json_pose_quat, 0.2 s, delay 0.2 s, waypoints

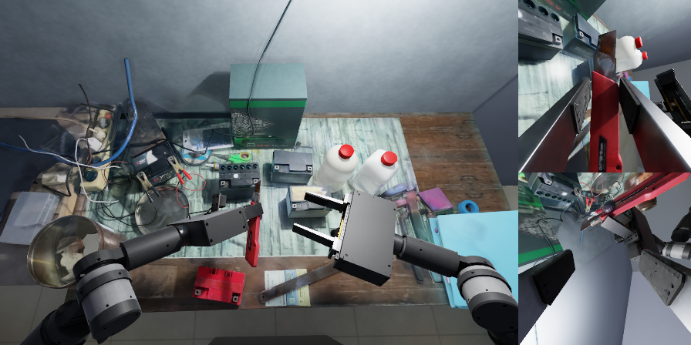R 545 -24 261, 38 92 -9, -88 39 27, 71. L 567 82 200, 43 -74 -52, -13 -62 77, 30. Camera 403 74 773, 41 -1 -91, -1 -100 1
{"right": {"position": [0.545, -0.024, 0.261], "rotation": [0.504, -0.321, 0.665, 0.448], "gripper": 0.071}, "left": {"position": [0.567, 0.082, 0.200], "rotation": [0.433, 0.872, 0.035, 0.227], "gripper": 0.030}}

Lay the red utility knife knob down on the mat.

{"right": {"position": [0.545, -0.025, 0.259], "rotation": [0.498, -0.317, 0.668, 0.453], "gripper": 0.072}, "left": {"position": [0.577, 0.084, 0.145], "rotation": [0.325, 0.904, -0.119, 0.252], "gripper": 0.000}}
